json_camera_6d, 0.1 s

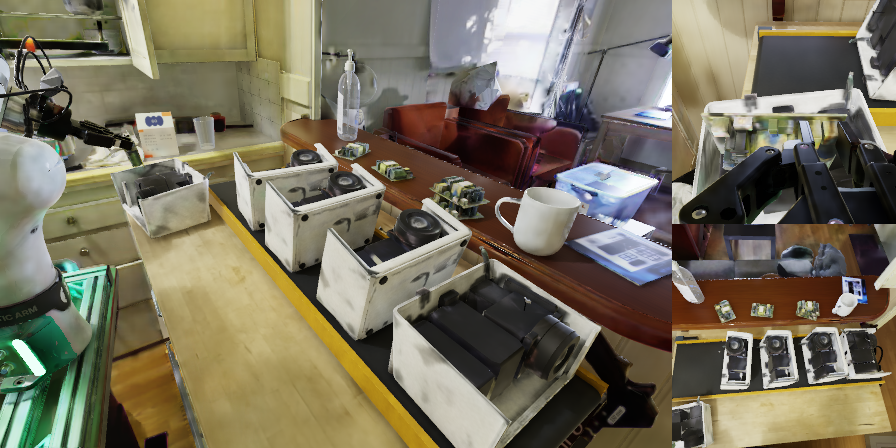R -510 -196 876, 72 18 67, 56 42 -71, 24. Camera 496, 3 -87 -49
{"arm": {"position": [-0.510, -0.196, 0.876], "rotation": [0.412, -0.888, -0.203, 0.563, 0.424, -0.709], "gripper": 0.024}}

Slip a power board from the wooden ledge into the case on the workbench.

{"arm": {"position": [-0.534, -0.176, 0.891], "rotation": [0.353, -0.927, -0.126, 0.695, 0.350, -0.628], "gripper": 0.000}}
